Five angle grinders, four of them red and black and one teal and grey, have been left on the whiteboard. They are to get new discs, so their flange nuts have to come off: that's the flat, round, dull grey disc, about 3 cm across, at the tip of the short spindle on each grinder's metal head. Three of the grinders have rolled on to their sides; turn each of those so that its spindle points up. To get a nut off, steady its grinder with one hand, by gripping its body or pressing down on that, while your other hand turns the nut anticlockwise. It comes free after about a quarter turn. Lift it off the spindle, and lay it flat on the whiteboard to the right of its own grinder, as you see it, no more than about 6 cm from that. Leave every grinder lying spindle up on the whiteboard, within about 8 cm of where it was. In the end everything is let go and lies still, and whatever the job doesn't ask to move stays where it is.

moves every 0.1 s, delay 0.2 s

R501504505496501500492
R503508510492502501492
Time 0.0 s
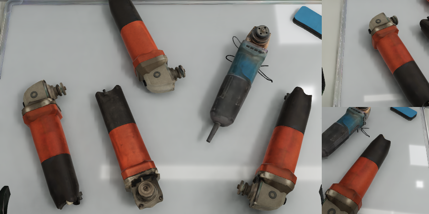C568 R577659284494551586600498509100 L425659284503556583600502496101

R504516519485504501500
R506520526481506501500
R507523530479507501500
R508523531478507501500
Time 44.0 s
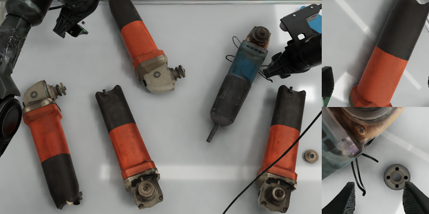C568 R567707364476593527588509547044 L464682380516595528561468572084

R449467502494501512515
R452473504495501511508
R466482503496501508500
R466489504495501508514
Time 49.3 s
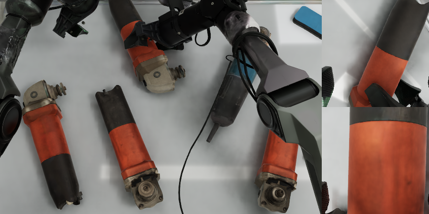C568 R487708376429570503568568529090 L464682380516595528561468572084

R499506504500501499494
R500505502
R502505501
R502506501
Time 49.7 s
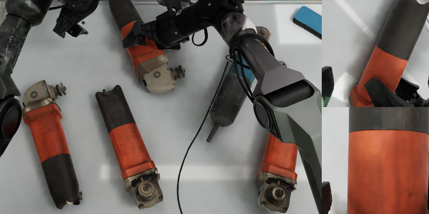C568 R485709377428570504568568528085 L464682380516595528561468572084

R502506501
R502505500501500499494
R501503500500500499494
R501502499
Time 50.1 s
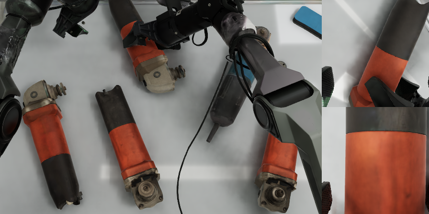C568 R485710377429570504568568528083 L464682380516595528561468572084

hold
hold
hold
R500499500500500500460
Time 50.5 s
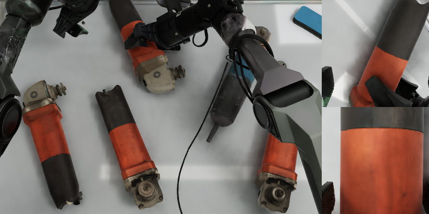C568 R486711377429571503569567528079 L464682380516595528561468572084

R500500500500500500460
R499499500500500500460
R500499500500500500460
R499499500500500500460
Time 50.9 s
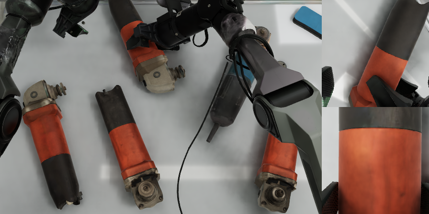C568 R486711377430571503569567528070 L464682380516595528561468572084

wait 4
R496480503501502503490
R492462505502504506490
R493463505503504501490
R496464505503504497490
R495459506507502495490
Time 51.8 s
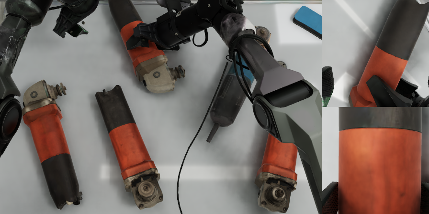C568 R486711377430572503569566528070 L464682380516595528561468572084

R494454508510501496490
R500459510509503495490
R505464512508506495490
R509468514507507494490
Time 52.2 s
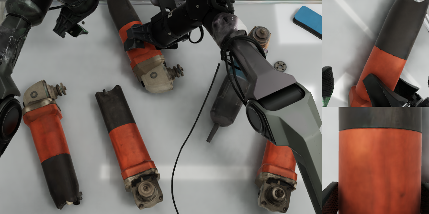C568 R485711376439579506576557530070 L464682380516595528561468572084

R512472515507508493490
R506468516511505493490
R501465517515502494490
R498456514517496498490
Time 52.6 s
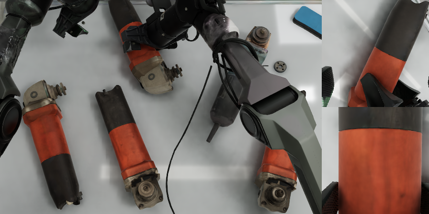C568 R485710376448585509583547530070 L464682380516595528561468572084

R495447511518491502490
R506454512516490499490
R516460513515492495490
R513453521519495497490
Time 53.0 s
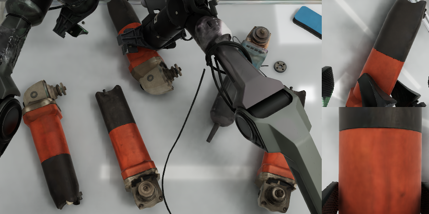C568 R485710375455588512585539535070 L464682380516595528561468572084

R507446527523497500490
R502440534526498503490
R497433539529498506490
R498434538527498507490
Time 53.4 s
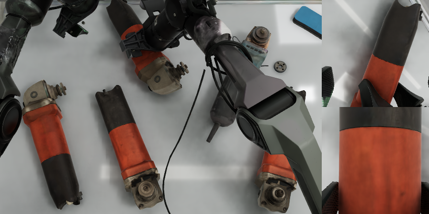C568 R488710374461591513585531543070 L464682380516595528561468572084

R499436537524500508490
R499437536522501509490
R499436535521501509490
R499436534521501509490
